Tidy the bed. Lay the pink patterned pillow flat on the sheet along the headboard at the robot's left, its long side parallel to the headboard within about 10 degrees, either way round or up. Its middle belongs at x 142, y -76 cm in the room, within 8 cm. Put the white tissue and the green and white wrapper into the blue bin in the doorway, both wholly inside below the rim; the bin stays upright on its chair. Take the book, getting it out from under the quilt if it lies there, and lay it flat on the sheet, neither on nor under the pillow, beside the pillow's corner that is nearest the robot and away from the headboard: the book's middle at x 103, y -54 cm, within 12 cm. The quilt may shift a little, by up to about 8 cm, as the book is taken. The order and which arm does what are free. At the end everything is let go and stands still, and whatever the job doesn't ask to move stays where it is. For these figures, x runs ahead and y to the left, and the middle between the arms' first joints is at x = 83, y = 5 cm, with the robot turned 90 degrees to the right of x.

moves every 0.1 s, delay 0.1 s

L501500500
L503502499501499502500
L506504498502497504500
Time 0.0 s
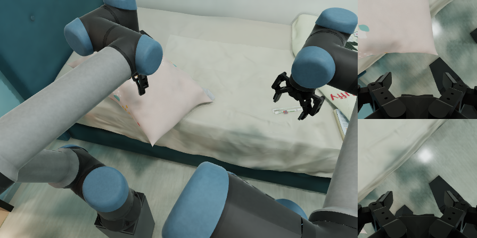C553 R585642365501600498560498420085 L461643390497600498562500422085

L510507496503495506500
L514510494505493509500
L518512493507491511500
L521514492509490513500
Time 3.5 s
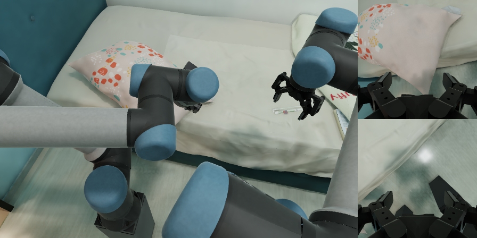C553 R585642365501600498560498420085 L495651383477580555583546468085

L512558502495473485500
L512573503494466482500
L510585504493460479500
L506594504493455477500
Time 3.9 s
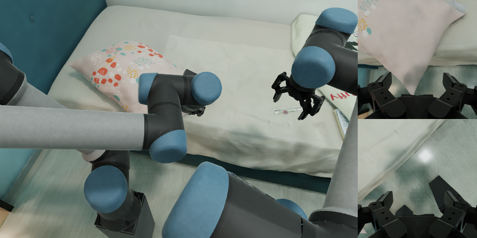C553 R585642365501600498560498420085 L498663383476584548592536484085

L501598504492452476500
L495599503492450476500
L489595502493450477500
L485588500493452479500
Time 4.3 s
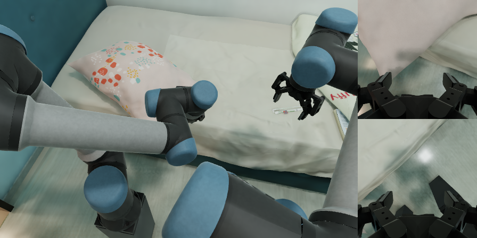C553 R585642365501600498560498420085 L499686384477591533597517519085

L482578498493455481500
L482567497494461484500
L483553496495467487500
L487538497496476490500
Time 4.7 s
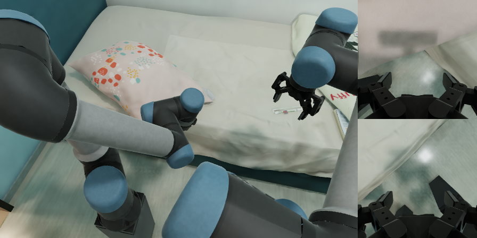C553 R585642365501600498560498420085 L495705384482596521585504553085

L491524498498484493500
L495514499499491496500
L497507500499495498500
L499503500
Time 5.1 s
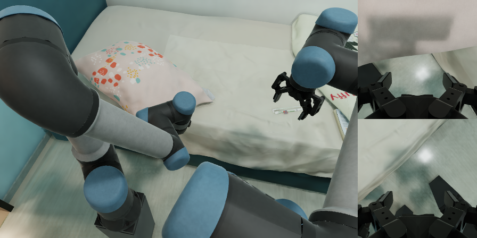C553 R585642365501600498560498420085 L492713383485598516576501565085

hold
hold
hold
hold
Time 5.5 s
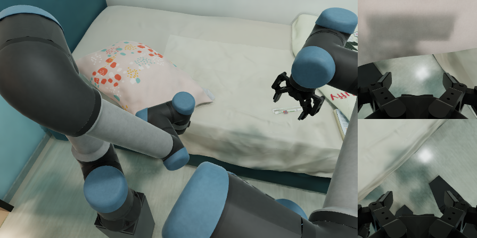C553 R585642365501600498560498420085 L492713383486598515574501567085

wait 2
L496500504
L492500508
L487500511
L483500513501501499500
L481500514
L480500515
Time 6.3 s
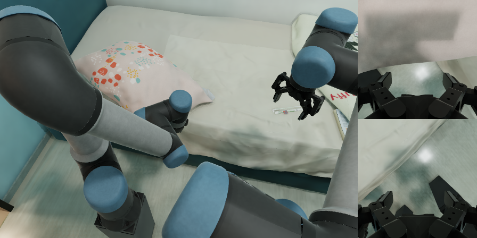C553 R585642365501600498560498420085 L490713385486598515574500567085

L479501515500502500500
L478501515
L482501511
L481501508500502500500
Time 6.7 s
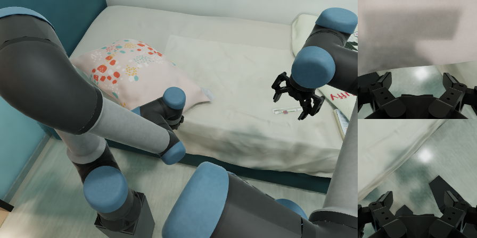C553 R585642365501600498560498420085 L485713389487598515575499566085

L480501505500503500500
L478501503500504500500
L476501502500504501500
L475500502500504501500
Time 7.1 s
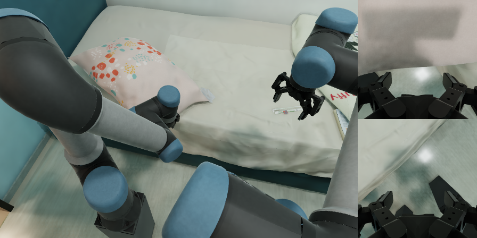C553 R585642365501600498560498420085 L481713390488598516576499565085

L474500502500505501500
L476500502500504500500
L476500502500504500500
L476500502500504500500
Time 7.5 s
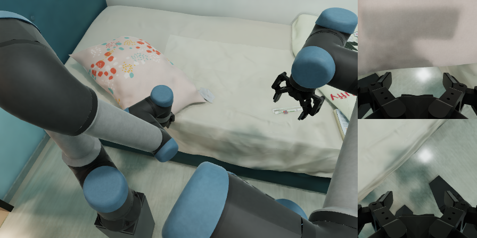C553 R585642365501600498560498420085 L475713391488598516578500562085

L475500502500504500500
L474501503500505500500
L474501503501505500500
L474501503501505501500
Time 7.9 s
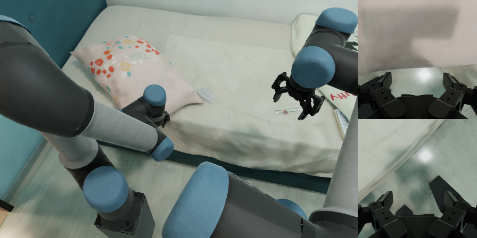C553 R585642365501600498560498420085 L470713392489598516580500559085

L477500502501504501500
L476500503500504501500
L476500503500504500500
L475500504500505500500
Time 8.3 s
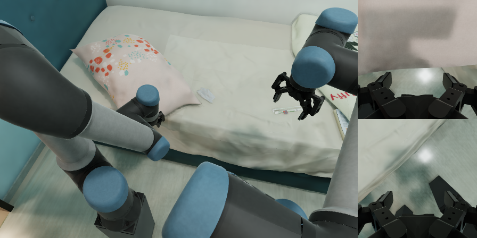C553 R585642365501600498560498420085 L464713393489598517582499557085

L475500504500505500500
L474500504500505500500
L474500504500505501500
L477501503500504501500
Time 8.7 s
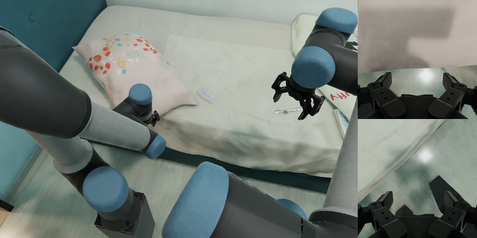C553 R585642365501600498560498420085 L459713394490598518585499553085

L477501503500504501500
L477501504500504500500
L476501504500505500500
L475501505500505500500
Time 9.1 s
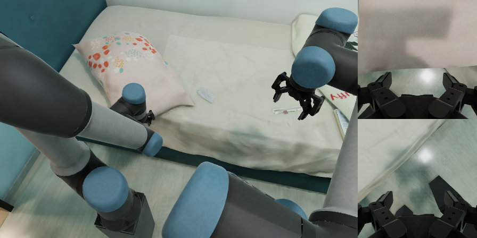C553 R585642365501600498560498420085 L453713395490598518586499551085

L475501505500505500500
L475501505500505501500
L478501505500504501500
L478501505500504501500
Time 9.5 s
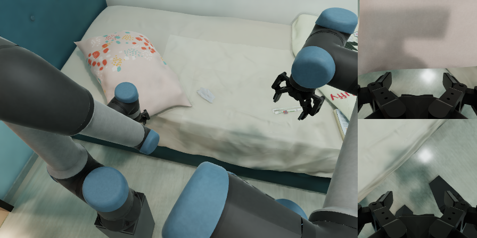C553 R585642365501600498560498420085 L447713396491598518588499547085

L478501506500504500500
L477500507500505500500
L477500508500505500500
L477500508500505500500
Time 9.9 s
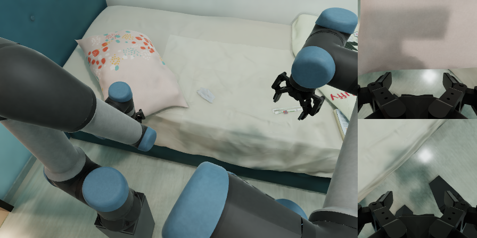C553 R585642365501600498560498420085 L442714398491598519590499544085

L477500509500505500500
L479500508500505500500
L479500508500505500500
L479500509500505500500
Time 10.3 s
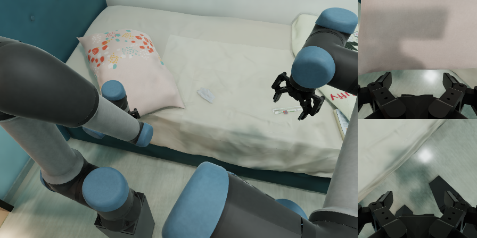C553 R585642365501600498560498420085 L437714399492598519591499541085

L478499509500505500500
L478499510500505500500
L477499510500505500500
L477500510500505500500
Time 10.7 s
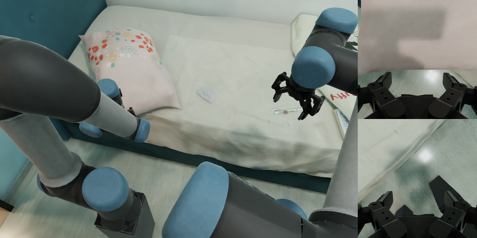C553 R585642365501600498560498420085 L431714401493598519593499537085

L480500509500504500500
L480500510500504500500
L480500510500504500500
L479500511501504501500
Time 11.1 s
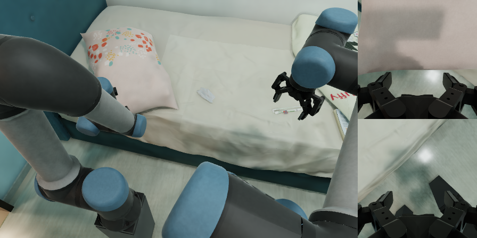C553 R585642365501600498560498420085 L426714404494598519594499534085

L479500511501505501500
L478499511501505501500
L478499511500505500500
L480499510500504500500
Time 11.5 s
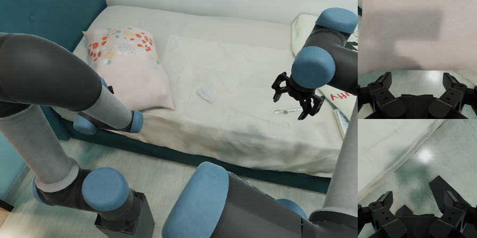C553 R585642365501600498560498420085 L421714406494598520595500530085

L480500511500504500500
L480500511500505500500
L480500511500505500500
L479500512500505500500
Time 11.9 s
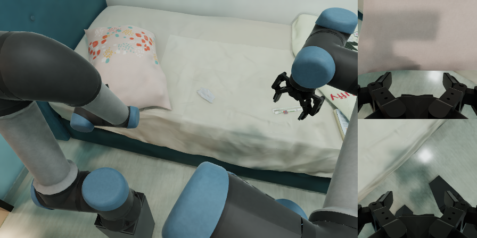C553 R585642365501600498560498420085 L416714409495598520596499527085

L479500512500505500500
L479500512500505500500
L481501510499504500500
L481501511499505500500
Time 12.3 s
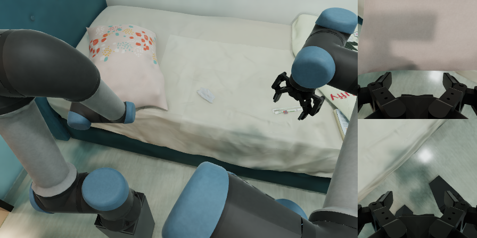C553 R585642365501600498560498420085 L411714412496598521597499523085

L481501511499505500500
L480501512499505500500
L480501512500505500500
L479501512500505500500
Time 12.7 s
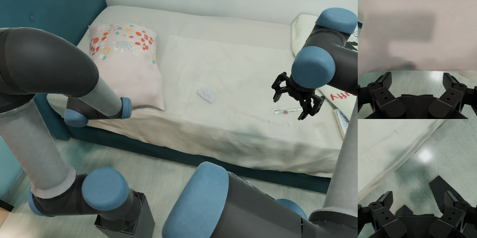C553 R585642365501600498560498420085 L407714414497598521598499520085

L479501512500505500500
L481501511499504500500
L482500511499504500500
L482500512499504501500
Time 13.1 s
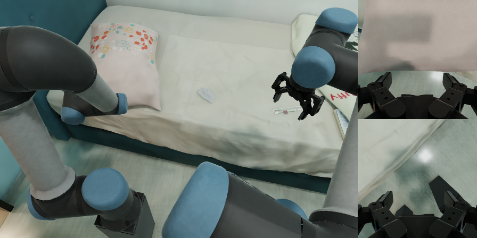C553 R585642365501600498560498420085 L402714417498598521599499516085

L482500513499505501500
L481501513499505500500
L481501514499505500500
L481501514500505500500
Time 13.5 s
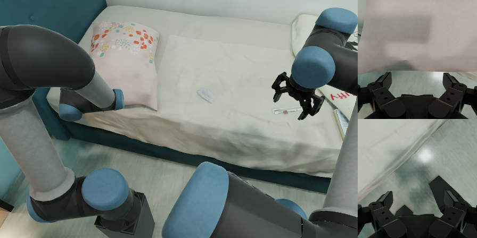C553 R585642365501600498560498420085 L397714420498598521599499513085

L483501512500505500500
L483501513500505500500
L483501513499505500500
L482501514499505500500
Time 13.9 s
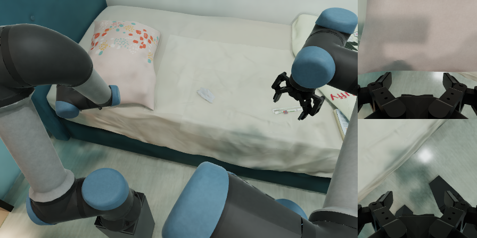C553 R585642365501600498560498420085 L393714424499598521600499509085

L482501515499505500500
L482501515499505500500
L482501515499505500500
L484501513499505500500
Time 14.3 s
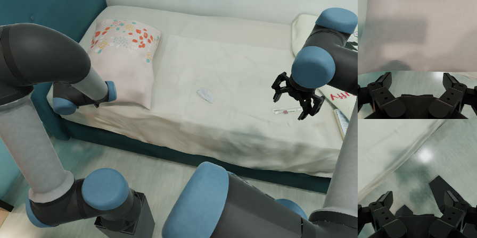C553 R585642365501600498560498420085 L388714427499598521600499505085

L484500514500505500500
L484500514500505500500
L484500515500505500500
L483501516499505500500
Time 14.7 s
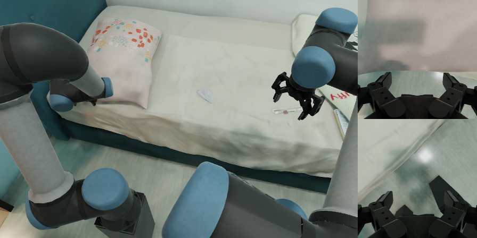C553 R585642365501600498560498420085 L384714431500598521600500501085

L483501516499505500500
L483501517499505500500
L485501515499504500500
L485501515499504500500
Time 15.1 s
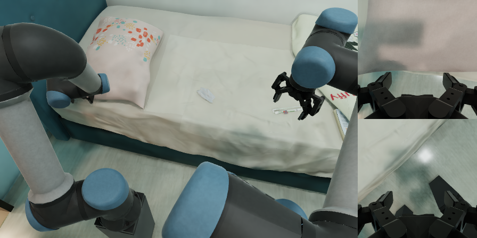C553 R585642365501600498560498420085 L380714435501598521600500497085

L485501515499505500500
L485501516500505500500
L484501517500505500500
L484501517500505500500
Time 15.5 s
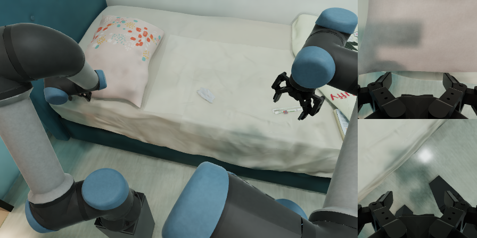C553 R585642365501600498560498420085 L376714439502598521600500494085

L484501517499505500500
L486501515499505500500
L486501516499505500500
L487501516499505500500
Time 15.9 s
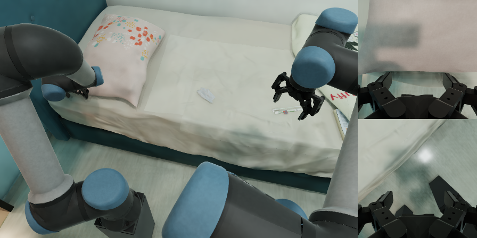C553 R585642365501600498560498420085 L372714443502598521599500490085

L486501517499505500500
L486501518499505500500
L485500518499505500500
L485501518500505499500
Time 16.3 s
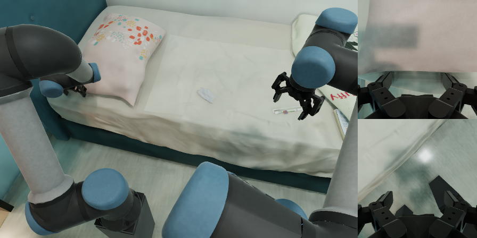C553 R585642365501600498560498420085 L368714447503598521599500486085

L487501516500505499500
L490494509500504499500
L493486501
L496467490
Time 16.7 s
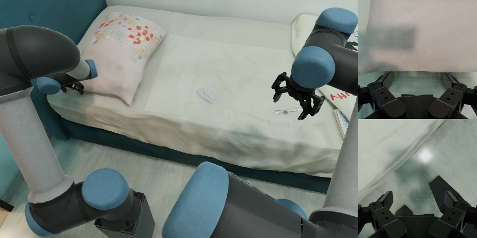C553 R585642365501600498560498420085 L365714451504598521598500482085

L498449481
L504432477506500499492
L510420474512500498492
L516414474517500497484
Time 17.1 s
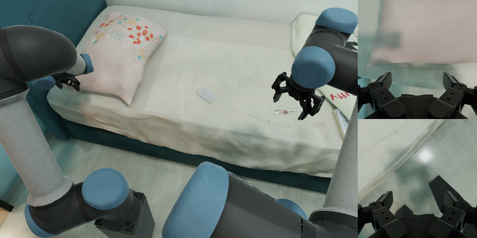C553 R585642365501600498560498420085 L364703448505597523598499482085

L514432479515500497484
L517431480517501496489
L518428481518501496484
L520421480520501496490
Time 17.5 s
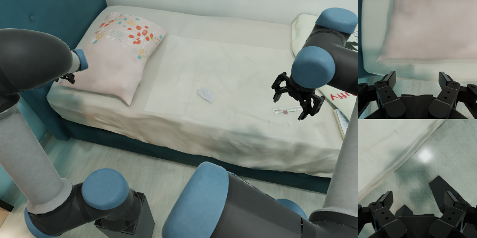C553 R585642365501600498560498420085 L368685443507593535598499482070

L522414478522501496484
L518432482518501497485
L519430482518501496490
L519428481519500496484
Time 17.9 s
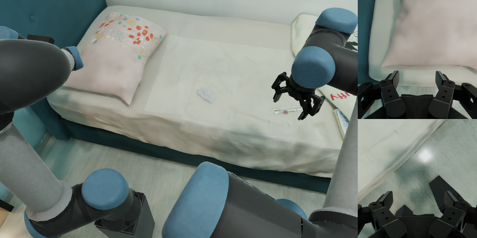C553 R585642365501600498560498420085 L372666439510586550598499481058

L521421480521500496490
L522416479522500496485
L523414478523500496485
L519427481519501496488
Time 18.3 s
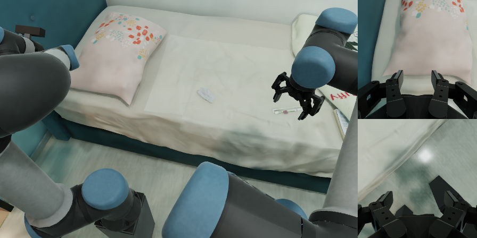C553 R585642365501600498560498420085 L376648435513576564598500481047

L516440484516501497490
L511460488510501498500
L507476492506500499500
L505488495503500499500
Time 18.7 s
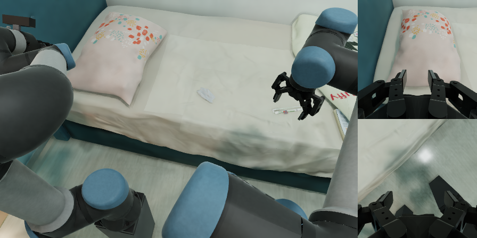C553 R585642365501600498560498420085 L380633431515566574598500480036

L503495497
L502498498
L502499498
L501500498
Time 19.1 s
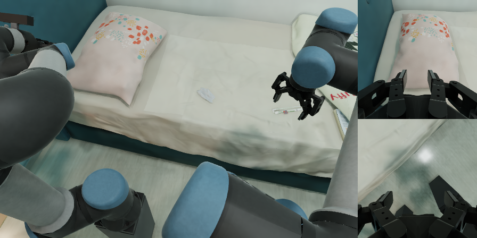C553 R585642365501600498560498420085 L381631431515564575598500480036

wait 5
L501501502
L506504507498500498500
L514508515496499495500
L525514525493499492500
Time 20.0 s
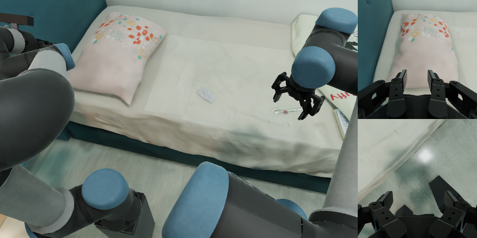C553 R585642365501600498560498420085 L382631430516564575598499480036

L537519535489498489500
L550525544486497486500
L563530551482496485500
L576536556479495483500
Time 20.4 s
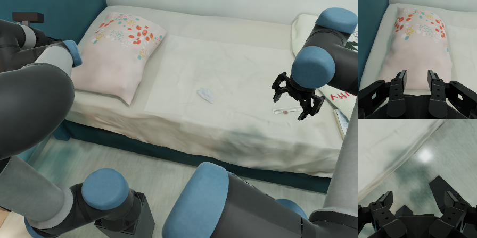C553 R585642365501600498560498420085 L389635437520568570598489482036

L589541558476494483500
L602545558473492484500
L583536544479494488500
L592538542477493490500
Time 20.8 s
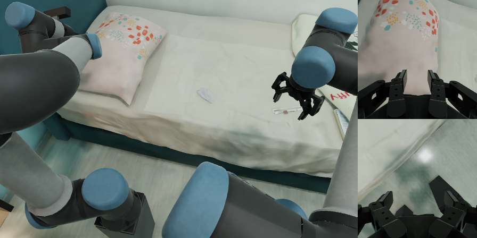C553 R585642365501600498560498420085 L408644451528577558596473491036

L602542538476492492500
L619547537473490493500
L598539528478492495500
L609542523477491497500
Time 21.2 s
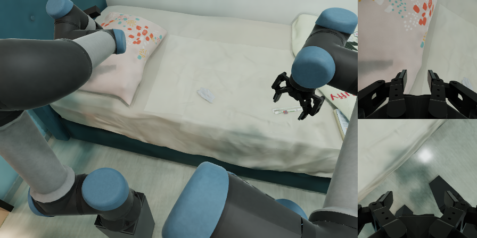C553 R585642365501600498560498420085 L431654461531584544593464503036

L618545516476490499500
L595536511481492500500
L607540506479491502500
L616543499479490504500
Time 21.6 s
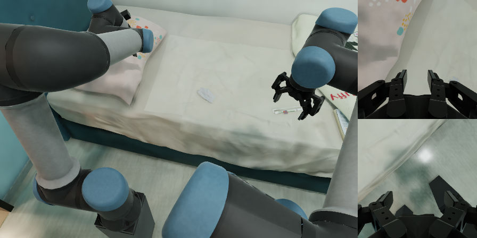C553 R585642365501600498560498420085 L457664465530591530592464517036

L594535497483492504500
L604538491483491506500
L610540484483490509500
L619544476484489511500
